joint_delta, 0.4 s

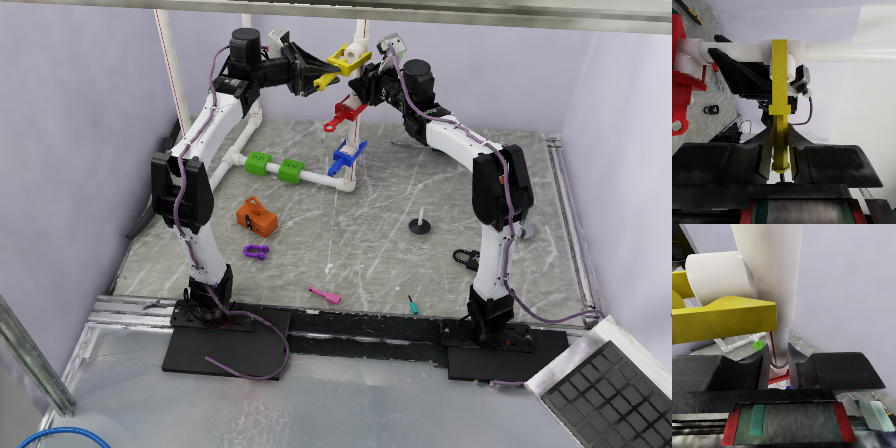R joints 31 99 85 17 -16 2, 449 18 361, 69 72 5, 73 -69 -3, 25. L joints -13 85 89 -10 51 -83, 344 65 447, 44 -90 -6, 0 -7 100, 20. Camera -740 -45 1165, 67 7 -74, 9 -100 -1

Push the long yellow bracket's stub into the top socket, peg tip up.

R500500500500500500475 L505516510517529494480
